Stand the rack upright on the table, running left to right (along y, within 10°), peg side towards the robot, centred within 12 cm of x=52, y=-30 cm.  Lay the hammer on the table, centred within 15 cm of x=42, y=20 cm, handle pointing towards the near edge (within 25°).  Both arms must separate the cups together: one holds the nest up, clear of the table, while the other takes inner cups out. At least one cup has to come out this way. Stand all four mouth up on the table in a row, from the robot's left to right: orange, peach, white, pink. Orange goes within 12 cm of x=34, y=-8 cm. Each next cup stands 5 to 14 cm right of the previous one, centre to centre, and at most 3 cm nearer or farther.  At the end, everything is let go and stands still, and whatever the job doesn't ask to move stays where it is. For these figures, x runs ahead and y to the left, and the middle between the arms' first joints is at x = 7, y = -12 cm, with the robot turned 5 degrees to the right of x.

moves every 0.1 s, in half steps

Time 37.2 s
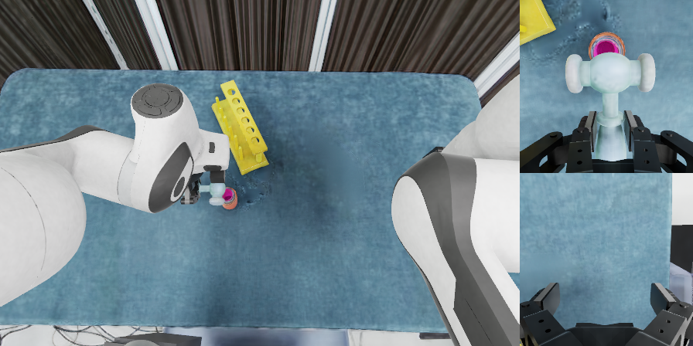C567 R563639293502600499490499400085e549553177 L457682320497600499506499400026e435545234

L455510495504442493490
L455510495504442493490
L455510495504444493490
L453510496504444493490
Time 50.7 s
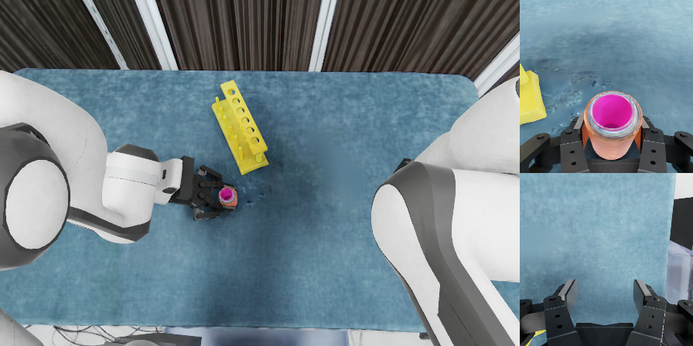C567 R549644292490599498492498400054e552553176 L477705322582558500500500400041e430561274

R431536499505498521500 L500496497
R431538499505498521500 L500490497
R426538501503498523500 L500482497
R414542503505498527500 L500476497
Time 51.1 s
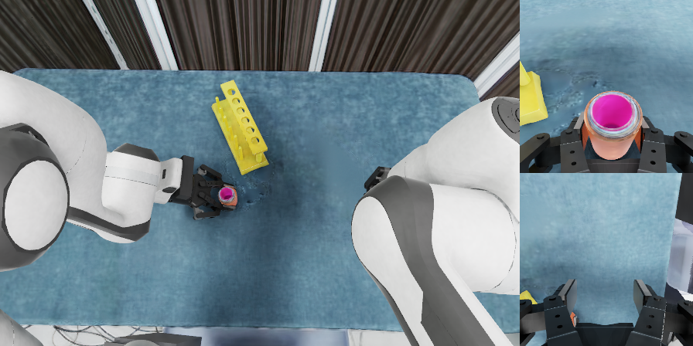C567 R539649291480598499493498400054e555553177 L477705323582558500500501400041e430561273

R432536504503498520500 L500478494
R431540502502496521500 L500464489
R427542504502496524500 L501450482
R415546504503496528500 L501434479
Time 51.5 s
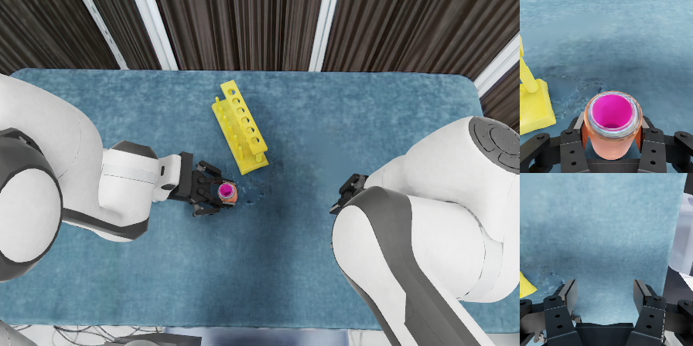C567 R526654290469595500495499400054e558552179 L477700324582557502501502400041e430558269

R435538504502496521500 L500444477
R434542502502496521500 L502446452
R427542504503498523500 L506452428494502500490
R415546504503498525500 L510456407493504502490
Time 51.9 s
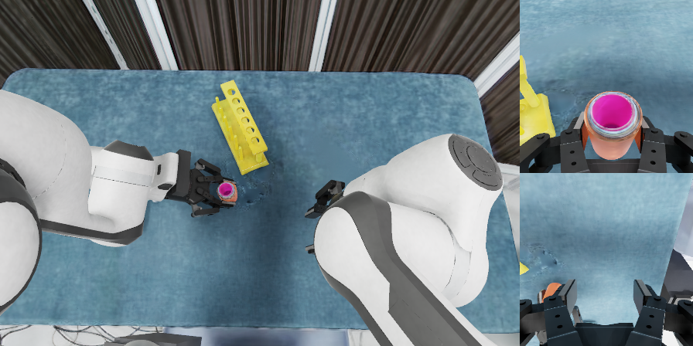C567 R517658290460592501496499400054e561551183 L478694320582557502501502400041e431554262

R438540504502498518500 L509466419493502502490
R439542502502496518500 L512474414
R436540505502496518500 L516482409
R431542505502498521500e493480576 L519488404
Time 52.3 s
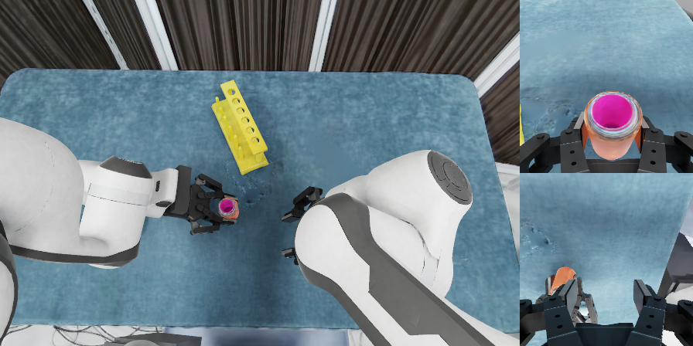C567 R506663289451587501498499400054e563548191 L480691309582557499499500400041e431550254

R427546504502498518500 L520492396
R428548505503498517500 L520494394
R449540506502498510500 L512494419
R449536509 L508494432
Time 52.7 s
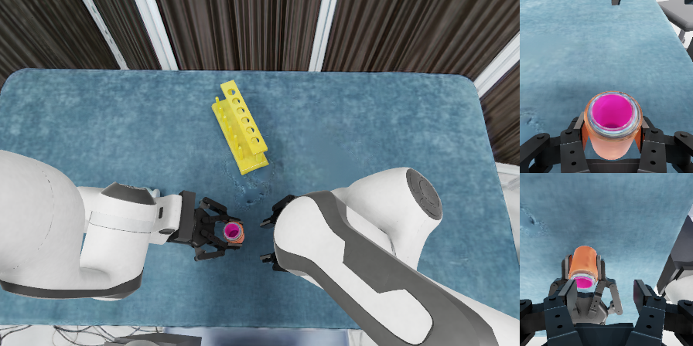C567 R497668287443582500499499400054e561546199 L483690295583556498499498400041e432548247

R444530515 L506496442
R437528519 L505502458
R435528518 L502506469
R444530518 L500510480
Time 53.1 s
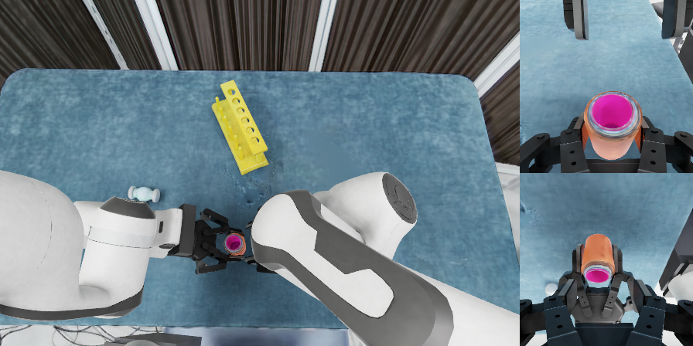C567 R489670287442581500499499400054e559545206 L484690289583556499499499400041e433547243

R452528518 L498508490
R459524519 L498508493
R465520519 L498506493
R469518517 L498506493
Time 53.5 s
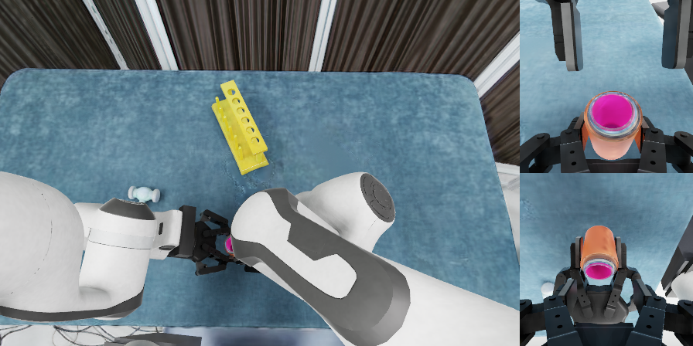C567 R484673288442582499499498400054e555545211 L484690289583556499499499400041e433547243

R471518516 L498506493
R478516514 L498506493
R478516514 L498506493
R476514513 L499502496
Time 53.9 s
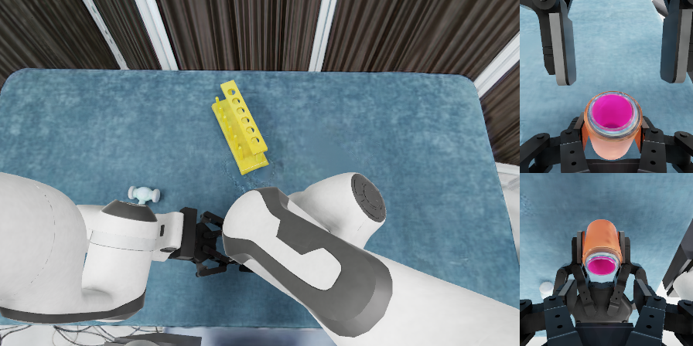C567 R481674288442582499499498400054e553545213 L484691288582557499500499400041e433547242

R479514513
R482512513
R487512513
R489510514
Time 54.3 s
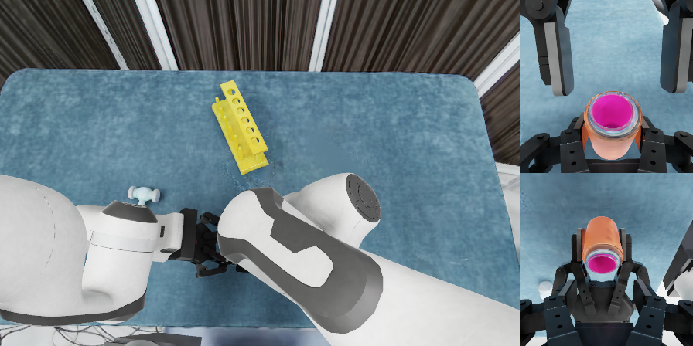C567 R480674288442582499499498400054e552545214 L484691288582558500500500400041e433547242

R492510514
R492510514
R492510511
R493508507
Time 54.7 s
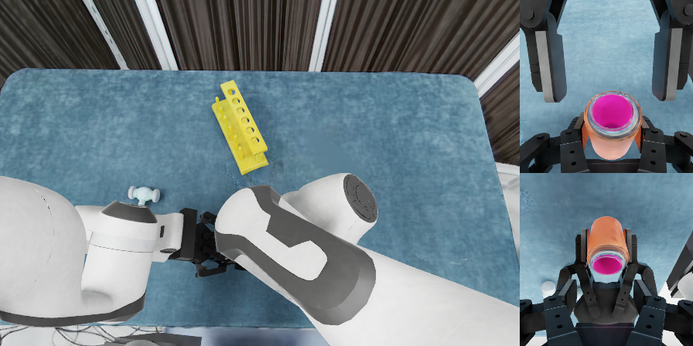C567 R480675289443582500499500400054e551545215 L484691288582558500500500400041e433547242

R496504504
hold
hold
R501496499
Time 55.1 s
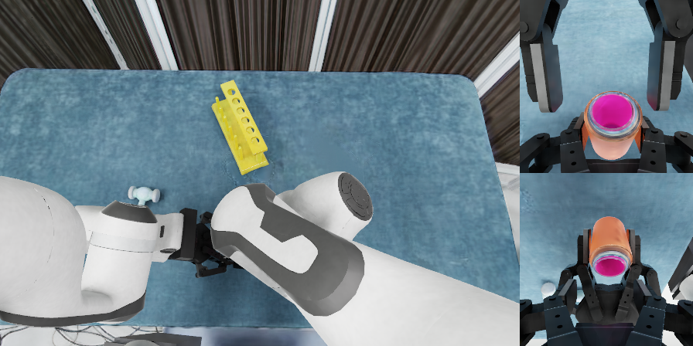C567 R479676290443582500499500400054e550545216 L483691288582558500500500400041e433547242

R501496499
R501496499
R503496497
R503496497
R503496497
R503496497
R503496497
R503496497
R503496497
R503496497
R503496497
R503496497
R503496497
R503498497
R503500497
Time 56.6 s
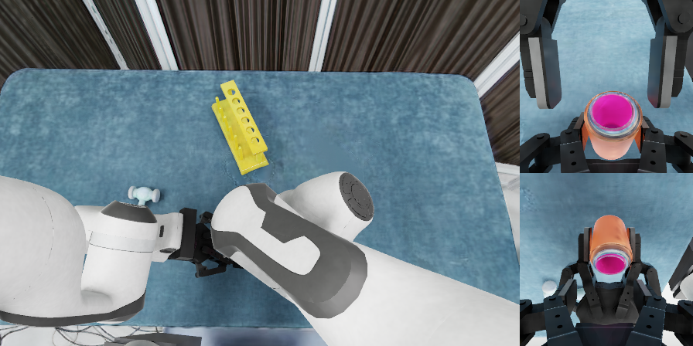C567 R479675290443582501499500400054e551545216 L483691288582558500500500400041e433547242

R503502497
hold
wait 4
R500504500
R501510499
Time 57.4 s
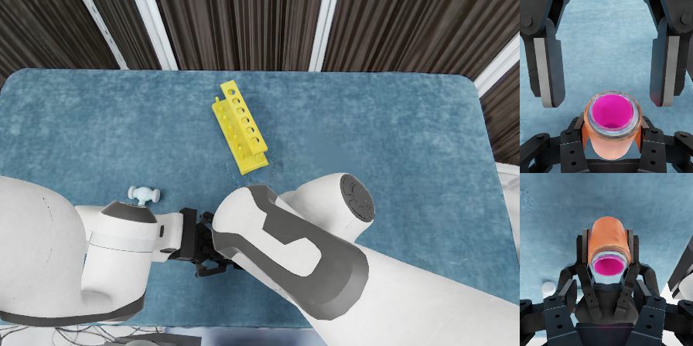C567 R479675289443582501499500400054e551545216 L483691288582558500500500400041e433547242

R503516497
R501522496
R503526497
R501528499
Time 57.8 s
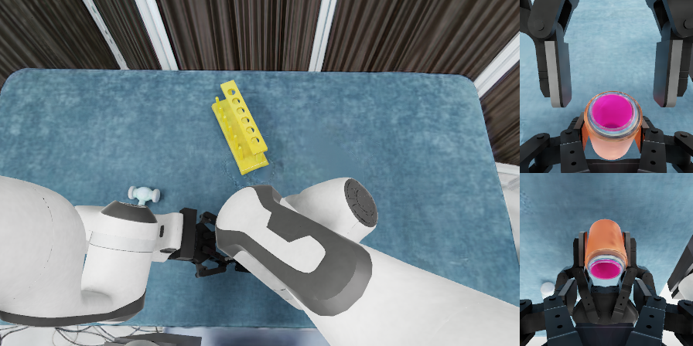C567 R480676288442581501498500400054e551545216 L483691288582558500500500400041e433547242

R500528500
R499526501
R497524503
R496524504
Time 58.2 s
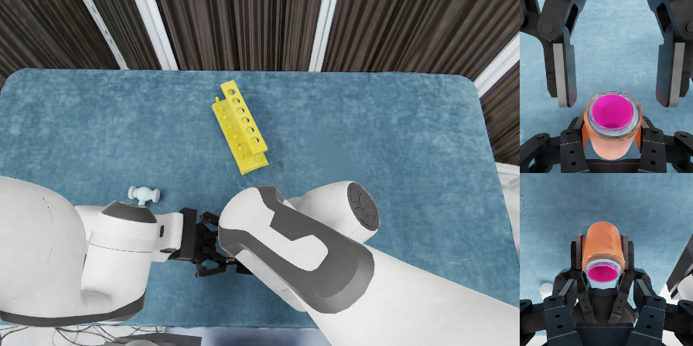C567 R480677288441581501498500400054e551545216 L483691288582558500500500400041e433547242

R496524507
R496522507
R494520506
R493514507
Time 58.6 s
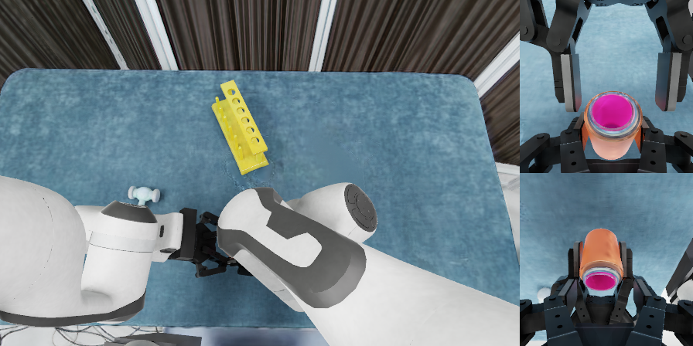C567 R481680287443582500499500400054e549545218 L483691288582558500500500400041e433547242

R490506510
R493500510
R496496507
R499494504
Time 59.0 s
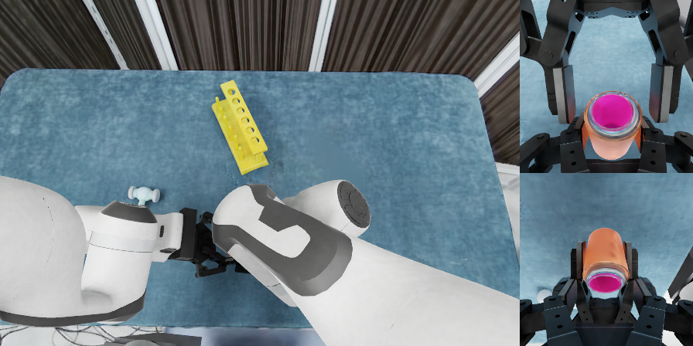C567 R480680289443582500499500400054e548545220 L483691288582558500500500400041e433547242

R501494501
R503496500
R504496499
R503496497
R503496497
R501496496
R501496496
R501496496
R501496496
R501496496
R501496496
R501496496
R501496496
R501496496
R501498496
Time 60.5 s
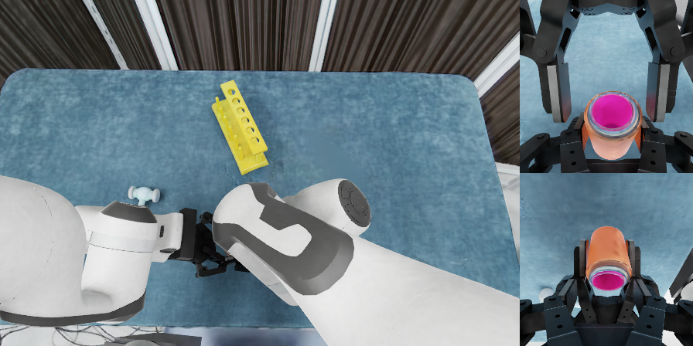C567 R480680289443582501499500400054e548545219 L484691288582557500500500400041e433547242

R501500496
R501500496
hold
hold
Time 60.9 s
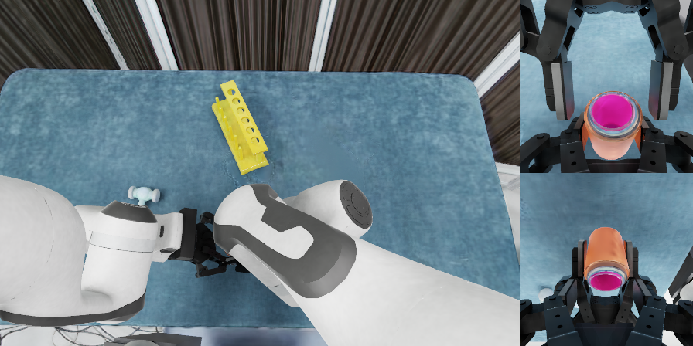C567 R480680289443582501499500400054e548545219 L484691288582557500500500400041e433547242

hold
hold
R499500499500500500460
R499500499500500500460
R500500500500500500460
